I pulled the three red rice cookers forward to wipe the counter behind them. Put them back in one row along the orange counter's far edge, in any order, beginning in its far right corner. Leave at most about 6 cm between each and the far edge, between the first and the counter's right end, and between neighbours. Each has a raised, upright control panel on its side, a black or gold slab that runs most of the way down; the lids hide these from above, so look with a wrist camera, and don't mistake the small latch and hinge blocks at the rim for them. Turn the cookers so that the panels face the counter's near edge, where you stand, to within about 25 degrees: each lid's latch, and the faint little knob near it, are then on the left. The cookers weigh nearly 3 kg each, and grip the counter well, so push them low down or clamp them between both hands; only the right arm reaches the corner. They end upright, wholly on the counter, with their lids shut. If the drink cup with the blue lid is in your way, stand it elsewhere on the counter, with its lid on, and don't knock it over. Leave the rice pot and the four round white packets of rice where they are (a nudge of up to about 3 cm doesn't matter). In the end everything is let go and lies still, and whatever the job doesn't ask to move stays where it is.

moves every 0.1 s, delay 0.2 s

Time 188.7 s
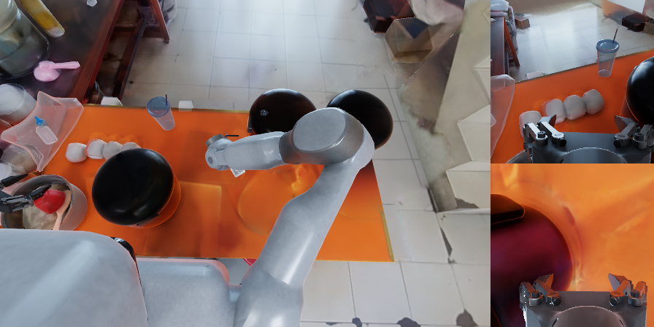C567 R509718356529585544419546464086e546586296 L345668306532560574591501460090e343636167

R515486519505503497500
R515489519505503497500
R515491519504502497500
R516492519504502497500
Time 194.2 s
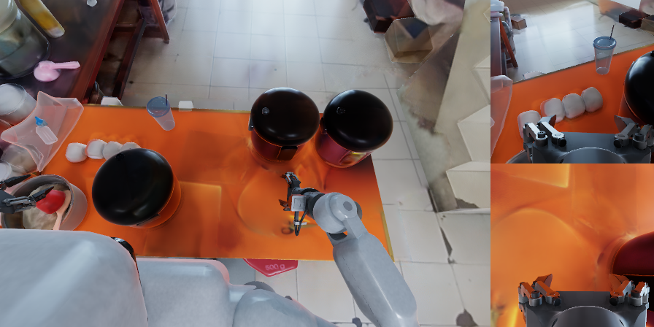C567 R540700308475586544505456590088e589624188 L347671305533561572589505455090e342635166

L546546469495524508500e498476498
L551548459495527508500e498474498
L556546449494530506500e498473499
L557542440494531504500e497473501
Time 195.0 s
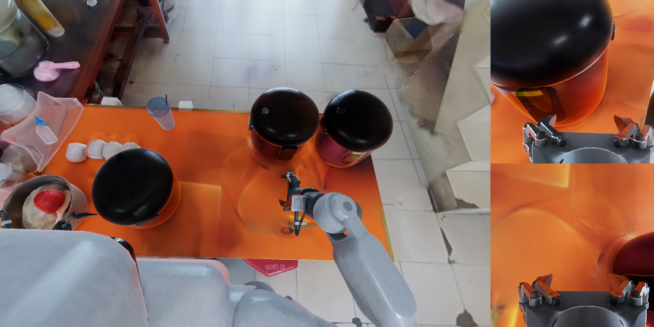C567 R540700308475586544505456590088e589624188 L383704270559575529532511406090e341616165

L526508455496516497500e499487503
L516504473498510498500e499492502
L506501488499504499500e499496501
L502500497
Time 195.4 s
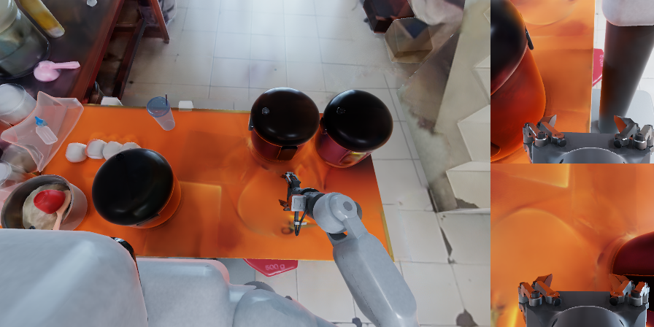C567 R540700308475586544505456590088e589624188 L394709249566575507504506400090e340609166

hold
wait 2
L499502501501501501500e499501501
L495507505504503504500e498503502
L489512511508505507500e496506503
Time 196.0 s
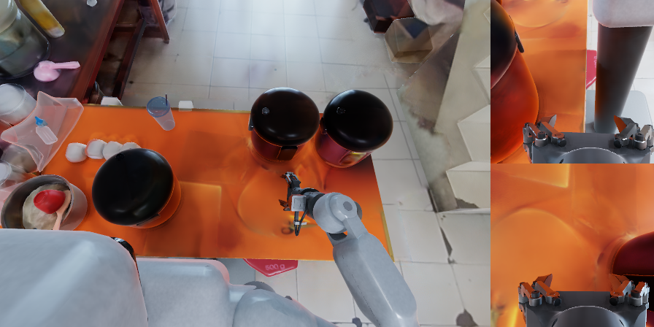C567 R540700308475586544505456590088e589624188 L395710247566575505501506400090e340608167

L486515517512508509500e495508505
L485516521514511510500e493510506
L485516524515512510500e492512507
L486514526516513510500e493512507
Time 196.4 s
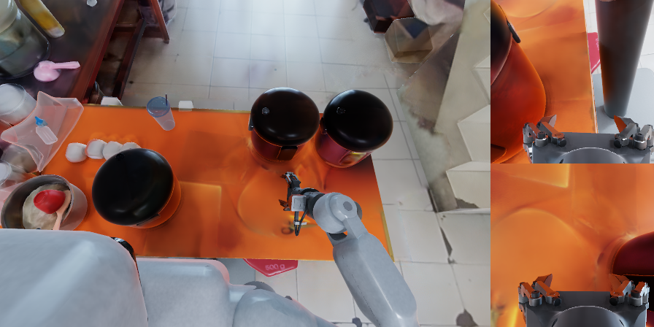C567 R540700308475586544505456590088e589624188 L390715253558581510490519402090e339610168

L488511525515514510500e493511507
L491508522514513508500e494509506
L494505519512512506500e495508505
L496504513508509505500e496506504
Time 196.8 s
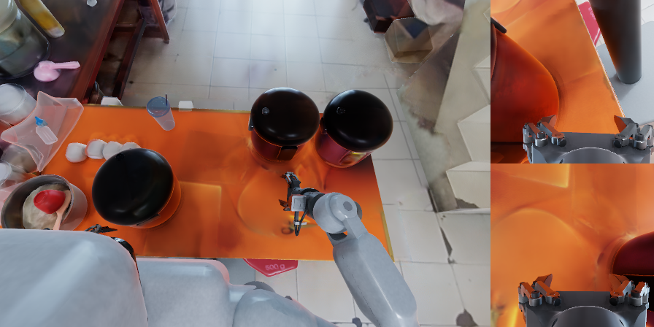C567 R540700308475586544505456590088e589624188 L384721263549585518467537413090e336615171

L499502509505505503500e498504503
L501500503502502501500e499501501
hold
hold
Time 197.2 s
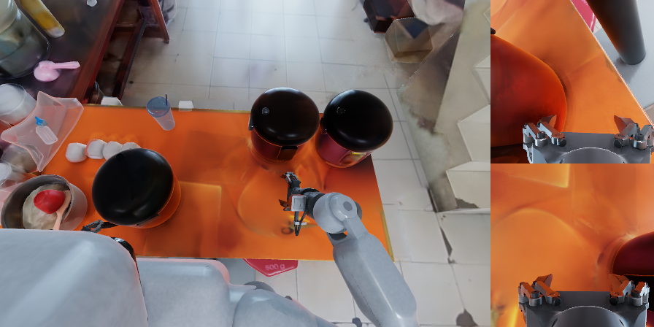C567 R540700308475586544505456590088e589624188 L382722268546586522456544422090e335617172

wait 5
L501499503
L503499506
L504499507
L504499506
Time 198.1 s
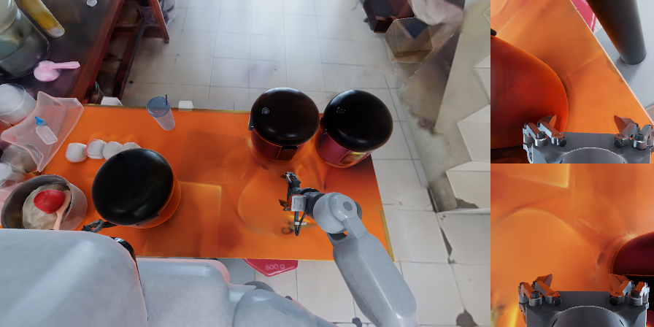C567 R540700308475586544505456590088e589624188 L383722269546586522455544422090e334617173

L504499506
L505499506
L507497508
L509494511
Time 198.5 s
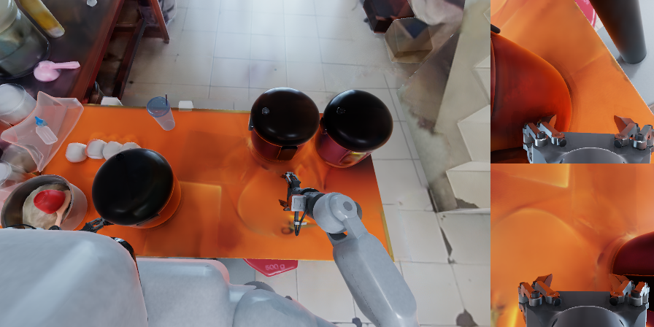C567 R540700308475586544505456590088e589624188 L384722271545587521455543422089e332618176

L511491513
L513488515503500498500
L515487517503501498500
L516487518503501497500
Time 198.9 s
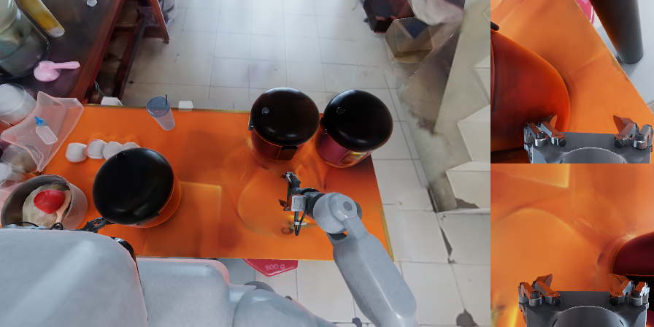C567 R540700308475586544505456590088e589624188 L384722271544588520455540420088e330618178

L517489516503500497500e496508507
L516491513503498497500
L517493511503498496500
L518493510502498496500
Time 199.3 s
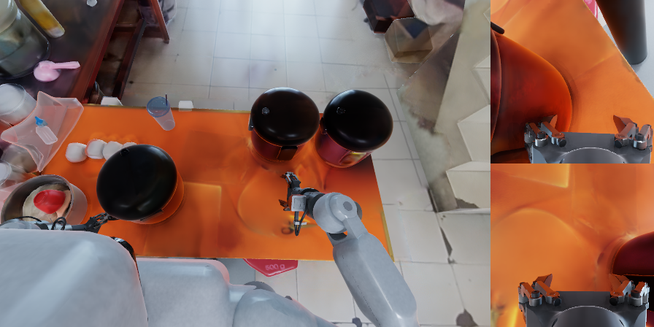C567 R540700308475586544505456590088e589624188 L387721275544588520455541420087e328620181

L519492510502498496500
L519491510502499496500
L518492509502498496500
L517493510502498497500
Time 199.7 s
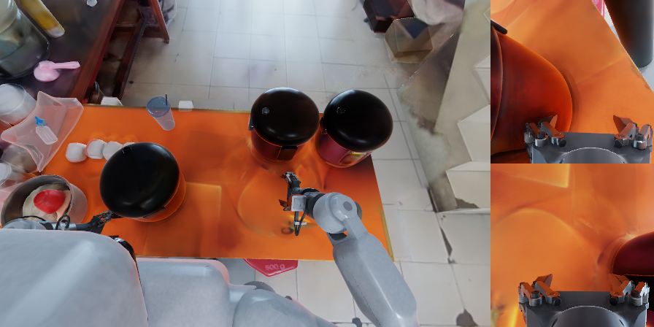C567 R540700308475586544505456590088e589624188 L390721276545587521459541418087e327621183

L517493510502498497500
L517492510502499496500
L517492510502498496500
L516493510502498497500
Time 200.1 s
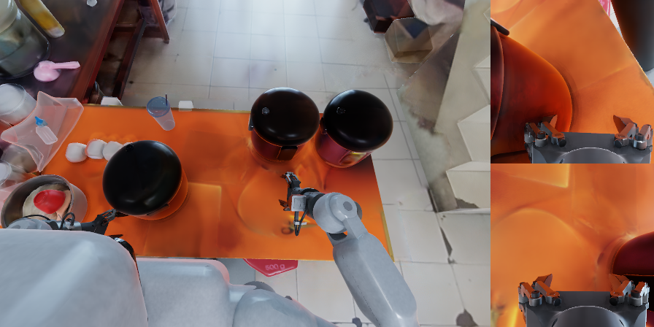C567 R540700308475586544505456590088e589624188 L394721277545587521462540417087e326622186

L516493511502498497500
L516494511502498496500
L519494515502496496500e493503514
L519493514503498496500
